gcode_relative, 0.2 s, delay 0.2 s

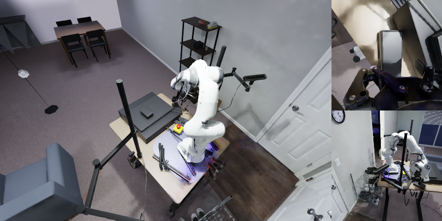R 265 458 85, -25 4 -97, -86 45 24, 82. Camera -542 -226 1141, 47 49 -73, 73 -68 0

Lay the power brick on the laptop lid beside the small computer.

G91 G1 X-0.1 Y0.1 Z-11.7 A0.0 B0.0 C0.0 S82.8
